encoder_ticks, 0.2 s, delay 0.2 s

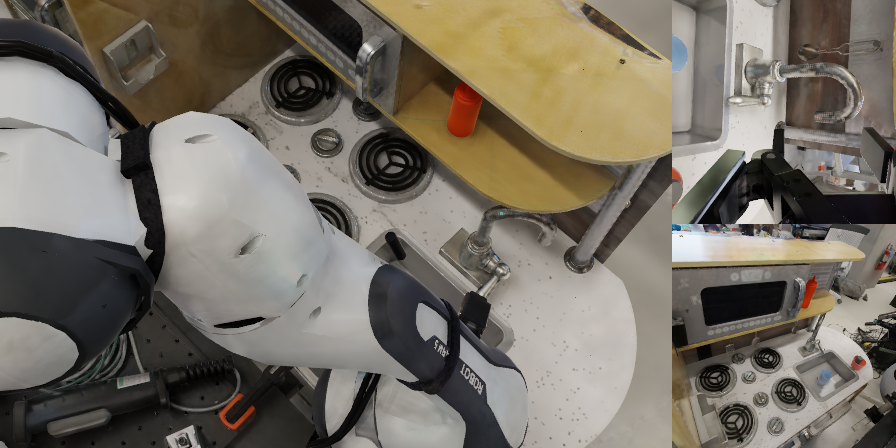R joints -12 36 -23 -126 113 121 -54, 556 -224 215, 77 34 -53, 54 8 84, 58. Camera 229 -361 1155, 29 32 -90, 74 -67 0
1909,2461,1784,613,3337,3429,1431,58

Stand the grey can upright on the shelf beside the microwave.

1849,2536,1797,679,3286,3395,1702,58
